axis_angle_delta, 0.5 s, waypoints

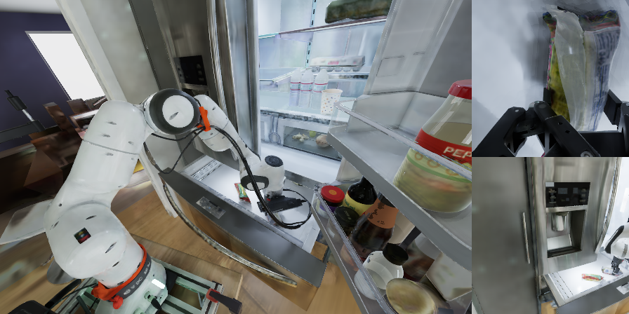R 462 -350 -181, 8 3 -100, -52 85 -1, 57. Camera -74 -431 535, 76 34 -56, 34 -93 -10

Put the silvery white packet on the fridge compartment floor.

position: 2.1 -2.5 19.2; rotation: -0.22 -0.30 -0.93 13.8; gripper: 1.7
